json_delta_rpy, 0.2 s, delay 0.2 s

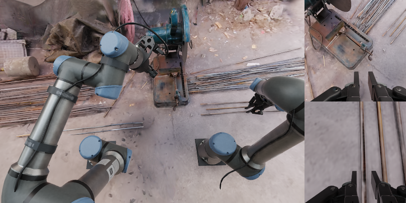R 273 -642 123, 0 40 -92, 100 0 0, 23. L 281 20 572, 34 -38 -86, -75 -66 0, 16. Camera -196 35 1200, 46 -2 -89, -3 -100 1

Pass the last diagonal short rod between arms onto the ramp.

{"left": {"position": {"x": -0.5, "y": -0.4, "z": 0.1}, "rotation": {"roll": 0.0, "pitch": 0.4, "yaw": 0.2}}}
